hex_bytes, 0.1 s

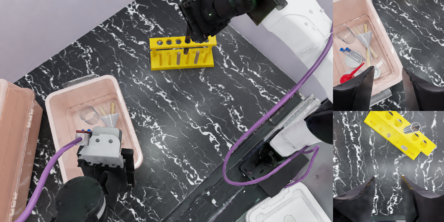R 85 503 375, -36 82 44, 76 -1 65, 39. L -103 506 66, 6 51 86, 100 0 -7, 44. Camera 776, 0 95 30, 100 -1 0

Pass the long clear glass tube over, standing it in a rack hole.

80080080080080080094780080080080080080083C
